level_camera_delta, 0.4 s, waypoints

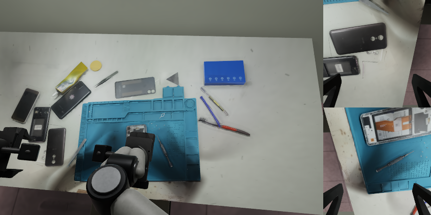R -107 594 37, 1 100 0, 13 0 99, 89. L -480 602 59, -1 100 -3, -8 -3 -100, 89. Camera 760, -9 95 31, 100 9 0

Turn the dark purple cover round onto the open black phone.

L500525508503540504500
